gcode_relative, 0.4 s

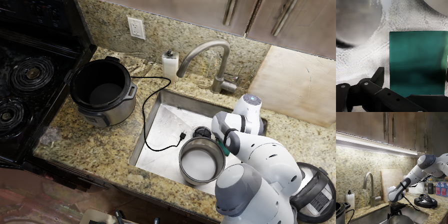R 569 -196 11, -20 5 -98, 24 97 0, 85. Camera 147 -18 1105, 43 11 -90, 25 -97 0

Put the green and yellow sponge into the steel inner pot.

G91 G1 X1.1 Y0.4 Z-0.9 A0.1 B0.0 C-0.1 S44.5
